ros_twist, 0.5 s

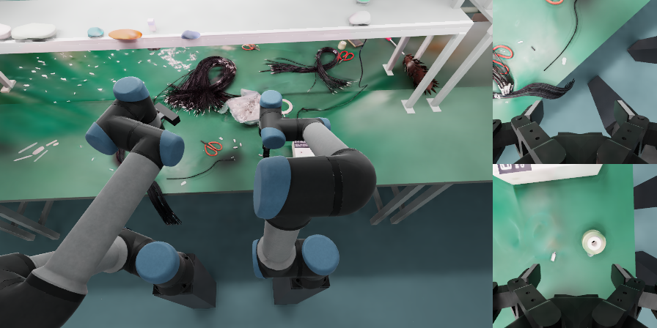R 469 -127 135, 1 0 -100, -99 14 -1, 85. L 330 243 320, 1 -2 -100, -67 -74 1, 85. Camera -182 -23 1049, 53 -1 -85, -4 -100 -1

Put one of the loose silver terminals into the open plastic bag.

right_twist: {linear: {x: 0.006, y: 0.087, z: -0.096}, angular: {x: 0.00, y: 0.00, z: -0.43}}
right_gripper: {position: 0.085}
left_twist: {linear: {x: 0.000, y: 0.000, z: 0.000}, angular: {x: 0.00, y: 0.00, z: 0.00}}
left_gripper: {position: 0.085}
